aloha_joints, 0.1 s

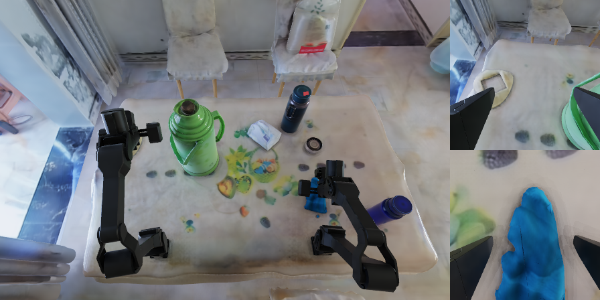R joints -6 62 26 -34 0 1, 210 -322 32, 34 -4 -94, -13 -99 -1, 86. L joints 8 70 74 -44 -1 1, 352 354 286, 75 13 -65, 14 -99 -3, 86. Camera -105 45 976, 47 1 -88, -1 -100 -1
[0.147, 1.230, 1.294, -0.770, -0.020, 0.022, 1.00, -0.107, 1.084, 0.458, -0.599, 0.001, 0.023, 1.00]

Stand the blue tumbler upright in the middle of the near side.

[0.147, 1.230, 1.294, -0.770, -0.020, 0.022, 1.00, -0.117, 1.036, 0.495, -0.680, -0.007, 0.013, 0.97]
